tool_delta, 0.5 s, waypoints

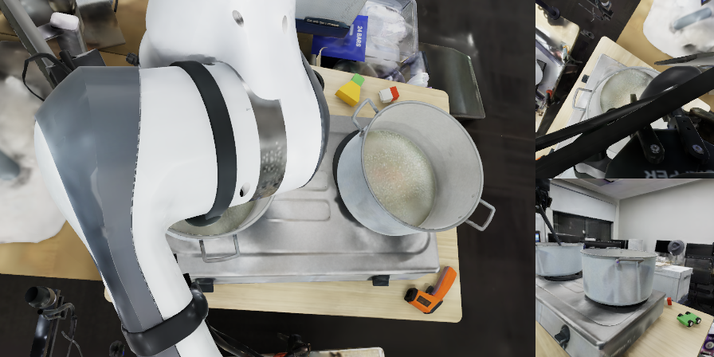R -26 525 170, -16 98 -6, -49 -2 87, 33. Camera 983, 23 94 26, 97 -23 0

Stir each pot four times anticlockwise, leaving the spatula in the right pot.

R474503493502511499467
